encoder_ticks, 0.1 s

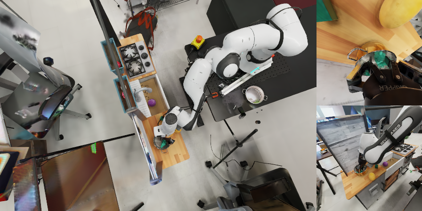R joints -3 92 38 -61 -48 156 1, 692 343 37, 18 33 -92, -59 79 17, 52. Camera 733 306 1244, -6 -19 -98, -96 29 0
2011,3091,2483,1351,1503,3820,2056,52

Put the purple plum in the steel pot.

2006,3083,2483,1339,1500,3824,2060,52
